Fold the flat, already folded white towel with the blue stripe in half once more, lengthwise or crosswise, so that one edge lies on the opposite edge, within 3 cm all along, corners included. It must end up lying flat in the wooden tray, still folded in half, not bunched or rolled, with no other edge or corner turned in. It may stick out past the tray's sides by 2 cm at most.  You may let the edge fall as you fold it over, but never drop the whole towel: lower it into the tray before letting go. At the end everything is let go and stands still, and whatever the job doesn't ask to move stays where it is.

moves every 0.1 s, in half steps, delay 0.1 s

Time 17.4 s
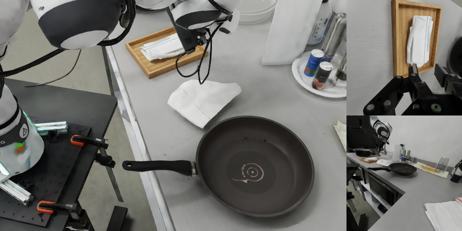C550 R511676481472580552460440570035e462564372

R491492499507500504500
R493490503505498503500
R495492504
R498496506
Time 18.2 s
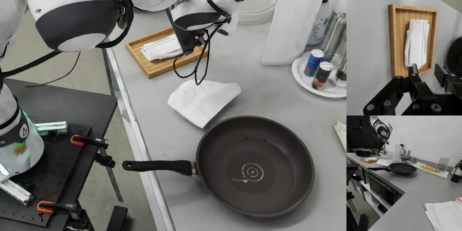C550 R509675481470579554462438569035e461563371

R503502502
R503502502
R503500502
R506500502
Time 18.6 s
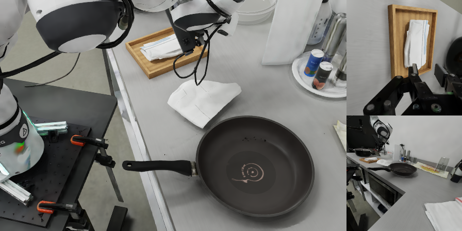C550 R509676481469578554462438568035e461564370

R506500502
R504500501
hold
hold
hold
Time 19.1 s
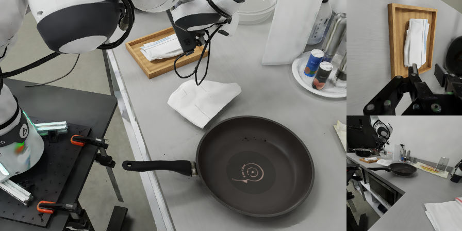C550 R510675481470578554462438568035e462564370

hold
hold
hold
hold
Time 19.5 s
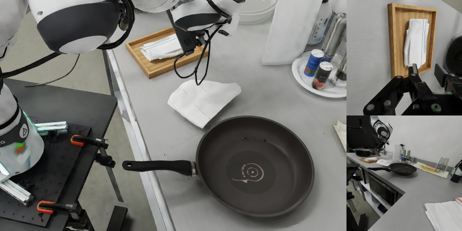C550 R510675481470578554462438568035e462564370

hold
hold
hold
hold
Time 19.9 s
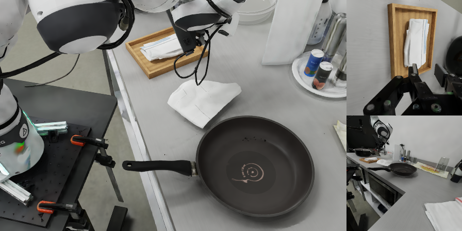C550 R510675481469578554462438568035e462564370

hold
hold
hold
hold
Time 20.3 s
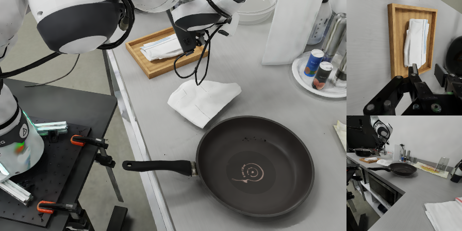C550 R510675481469578554462438568035e462564370

done
